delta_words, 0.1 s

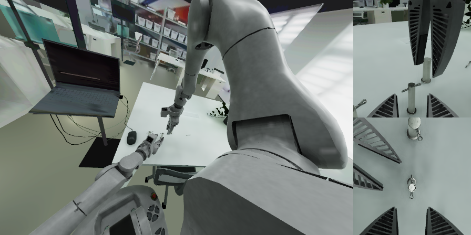R 111 561 519, 0 100 0, -18 0 98, 40. L 58 587 465, 38 36 85, 92 0 -40, 40. Base. Head -38 45. Camera 659, 20 61 77, 95 -31 0

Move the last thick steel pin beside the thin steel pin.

R right 18 up 2 away 30 cw 1 open 2 L open 2 B500500500 E500500
